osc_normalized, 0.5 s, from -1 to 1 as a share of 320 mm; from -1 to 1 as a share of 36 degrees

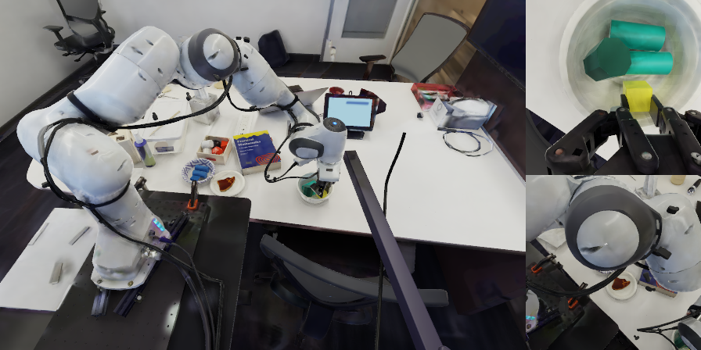R 306 -581 55, 3 -7 -100, 65 -76 7, 30. Camera -322 -387 850, 66 5 -75, 8 -100 0

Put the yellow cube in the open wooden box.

[0.016, 0.008, 0.099, 0.007, -0.004, 0.038, 1.00]
